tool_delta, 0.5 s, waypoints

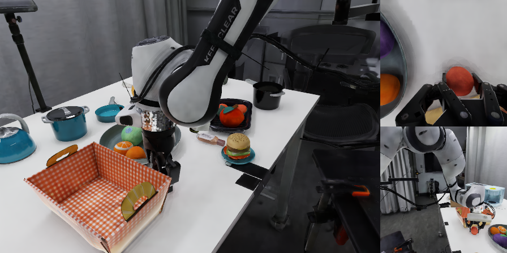R -79 441 495, -1 100 -2, 55 -1 -83, 52. Camera 458, -1 49 87, 100 3 0

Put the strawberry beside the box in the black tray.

R504499490501501501451
